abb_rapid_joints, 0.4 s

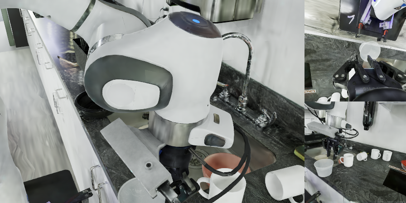R joints -3 -33 -30 -158 -10 123 -33, 289 -157 289, -3 15 -99, -15 98 16, 40. Camera 86 -514 727, 39 77 -50, 89 -45 0
MoveAbsJ [-3.0,-32.6,-30.4,-158.2,-9.5,122.9,-33.4], vmax, fine, tool0;
g_MoveTo 40.1;

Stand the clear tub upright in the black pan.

MoveAbsJ [-2.1,-30.4,-31.4,-159.8,-9.4,126.8,-33.6], vmax, fine, tool0;
